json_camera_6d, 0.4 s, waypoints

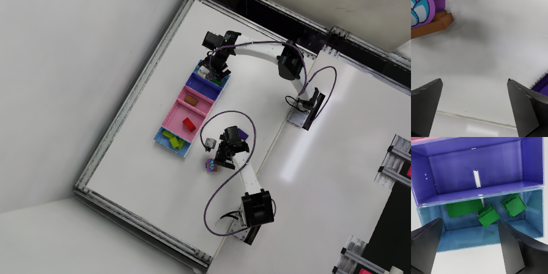R 39 -291 1279, -35 54 76, -77 -63 9, 73. L 116 85 1280, -24 13 96, 24 -95 19, 86. Camera 1336, 0 -12 -99
{"right": {"position": [0.039, -0.291, 1.279], "rotation": [-0.532, 0.554, -0.641, -0.769, -0.633, 0.092], "gripper": 0.073}, "left": {"position": [0.116, 0.085, 1.280], "rotation": [-0.939, -0.277, -0.202, 0.241, -0.952, 0.187], "gripper": 0.086}}

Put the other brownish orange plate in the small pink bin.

{"right": {"position": [0.044, -0.291, 1.264], "rotation": [-0.535, 0.553, -0.638, -0.768, -0.634, 0.095], "gripper": 0.072}, "left": {"position": [0.084, 0.110, 1.269], "rotation": [-0.923, -0.100, -0.373, 0.045, -0.987, 0.151], "gripper": 0.086}}
